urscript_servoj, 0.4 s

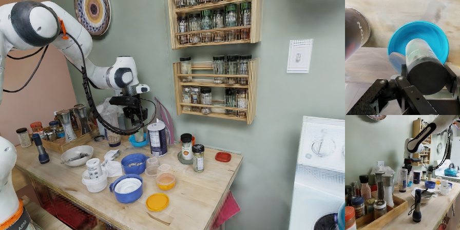R joints 11 23 -1 -109 1 136 3, 636 102 113, 7 1 -100, -9 100 0, 49. Camera -72 -607 516, 77 53 -35, 54 -84 -8
servoj([0.1844, 0.4038, -0.0256, -1.8956, 0.0153, 2.3678, 0.0536])
rq_move(108)

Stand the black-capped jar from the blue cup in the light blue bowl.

servoj([0.1821, 0.4153, -0.0246, -1.9287, 0.0175, 2.4317, 0.0488])
rq_move(226)
